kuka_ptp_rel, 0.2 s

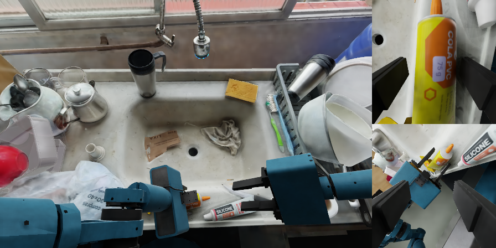R joints 122 -79 73 100 74 -93 -94, 392 -191 140, 0 84 -54, -70 -39 -61, 51. L joints -15 112 54 -88 -112 15 -12, 396 -63 20, 5 -33 -94, -99 -14 0, 60. Camera 342 -40 615, 44 -5 -89, -4 -100 4

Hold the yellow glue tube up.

R: PTP_REL {A1 -0.20, A2 -1.00, A3 1.02, A4 0.06, A5 -0.86, A6 -0.95, A7 23.78}
R: GRIP(49.3)
L: PTP_REL {A1 -0.15, A2 0.27, A3 0.18, A4 -0.33, A5 0.07, A6 -0.42, A7 -0.45}
L: GRIP(41.7)
